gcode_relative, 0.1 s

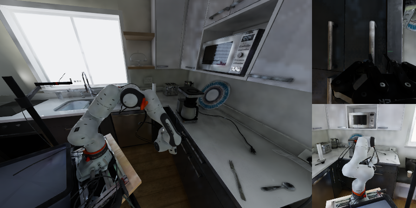R 629 -331 -55, 93 -16 -33, 30 -20 93, 30. Camera 14 -583 619, 61 65 -45, 73 -69 0

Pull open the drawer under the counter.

G91 G1 X4.8 Y-0.1 Z-1.8 A0.0 B0.0 C0.0 S30.8
